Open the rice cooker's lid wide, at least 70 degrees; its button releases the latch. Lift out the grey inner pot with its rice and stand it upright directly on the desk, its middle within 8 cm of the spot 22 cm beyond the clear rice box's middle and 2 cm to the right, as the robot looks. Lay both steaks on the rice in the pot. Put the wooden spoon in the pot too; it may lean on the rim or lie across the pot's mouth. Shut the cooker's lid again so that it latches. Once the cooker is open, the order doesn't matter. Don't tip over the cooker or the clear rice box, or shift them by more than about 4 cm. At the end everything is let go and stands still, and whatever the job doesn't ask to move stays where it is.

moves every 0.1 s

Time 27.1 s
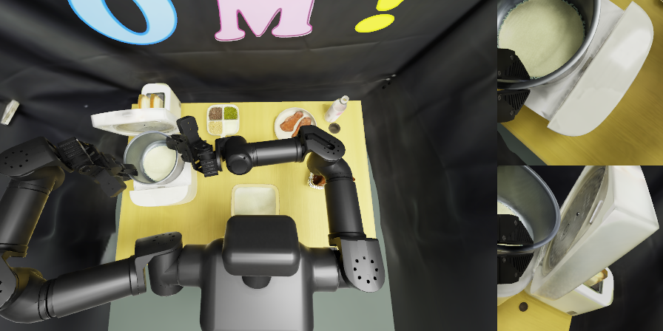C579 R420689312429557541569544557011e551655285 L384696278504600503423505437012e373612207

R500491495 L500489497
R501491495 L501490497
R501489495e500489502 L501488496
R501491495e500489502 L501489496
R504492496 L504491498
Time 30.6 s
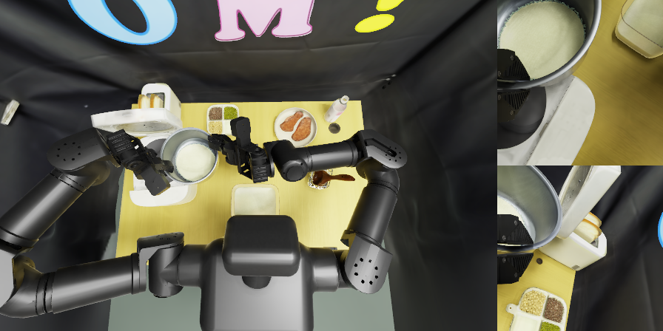C579 R460682310434558547574543551011e588651281 L421687280504600503418505444012e378603214

R512499501 L513500501500501499490
R514499501 L514500502
R515500501500501501490 L515501502
R515500501 L515501502500501500490
R515500501 L515500502
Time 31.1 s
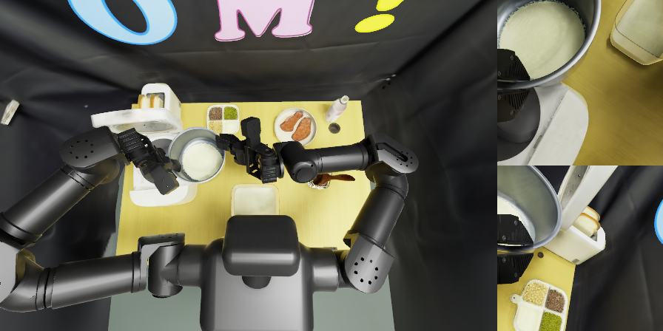C579 R468682311434558548575544550011e595651277 L428687281504600503417505445012e380601218

R512500501500501500490 L513500502
R512500500 L513501501500501499490
R514500500500501500490 L514501501
R515500501 L515500502500501500490
R515500501500502500490 L515500502
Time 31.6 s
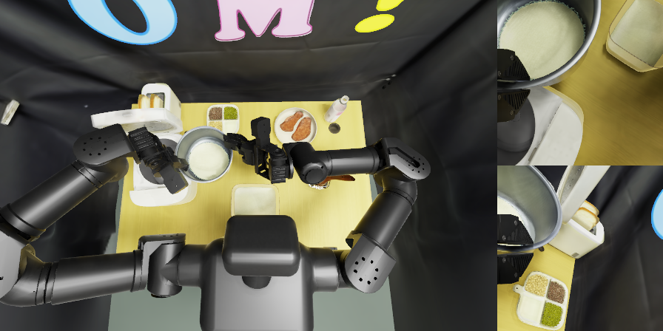C579 R475681311435558550576544549011e601650273 L435687282504600503416505446012e382598222

R515500501 L515501502499501500490
R512501500 L513501502
R512500501 L512501502500501499490
R512499501 L513501502
R513500501500501500490 L514501502
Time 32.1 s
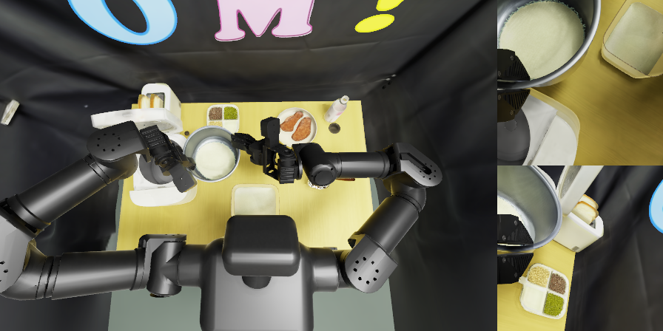C579 R481682311436558550576544548011e607649269 L440687283504600503415505447012e385595226

R514501501 L514501503500501500490
R514501501499501501490 L514502503
R514502501 L514502503500501499490
R513502502500501500490 L514502504
R513502503 L514503504
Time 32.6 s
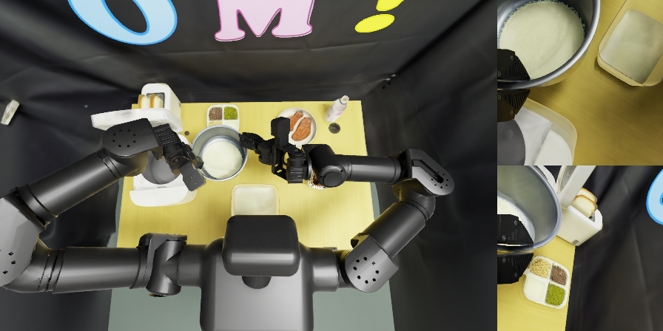C579 R489682312436558551577544546011e613648263 L448688284504600503414505449012e390592232

R513503503500501500490 L513503505500501500490
R513503503 L513503505
R513504504500501500490 L513504506
R513504504 L514505506500501499490
R513505504500501500490 L514505506
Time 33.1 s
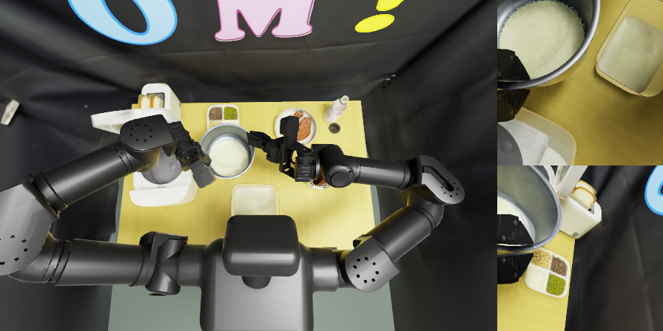C579 R495684314437558552578544545011e617648259 L453690287504600503413505451012e395590237

R512504503 L512504505
R512504503500501500490 L513504505
R513505504 L513505506500501499490
R513506504500501501490 L513505507
R512505504 L513505506
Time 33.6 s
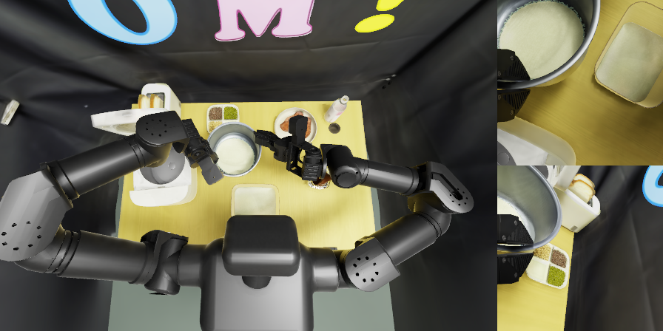C579 R502686316438558553578544544011e622647253 L460692289504600503412505452012e400589243

R513505504 L513505505
R513505504500501500490 L513505506500501500490
R513506505 L514505507
R512505504 L513505506
R511505504500501500490 L512505505
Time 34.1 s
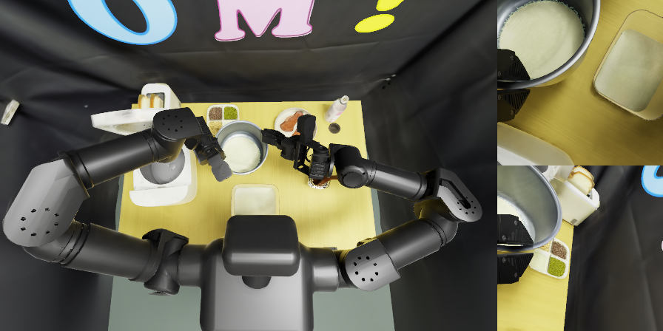C579 R508688318439558554579544543011e625647248 L465694292504600503412505453012e406588248

R511505504 L512505506
R511507504 L512507506500501499490
R511508504500501500490 L511508506
R509511502 L510510504
R508512502 L509511503
